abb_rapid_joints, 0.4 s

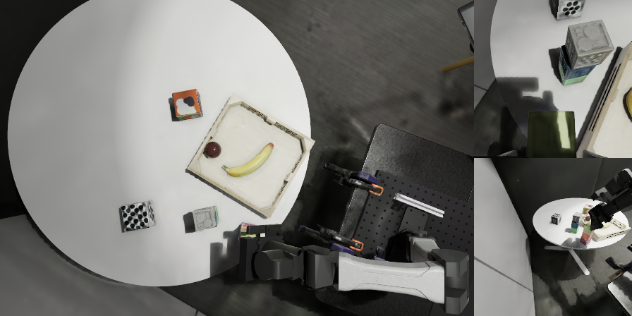R joints 19 107 90 -36 0 1, 432 152 165, 56 19 -80, 32 -95 0, 74. Camera 551 -2 1073, 3 -4 -100, -93 -36 -1
MoveAbsJ [19.4,106.8,89.6,-36.1,0.3,0.5], vmax, fine, tool0;
g_MoveTo 74.0;

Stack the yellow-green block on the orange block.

MoveAbsJ [19.6,95.7,83.5,-40.1,0.4,0.7], vmax, fine, tool0;
g_MoveTo 73.7;
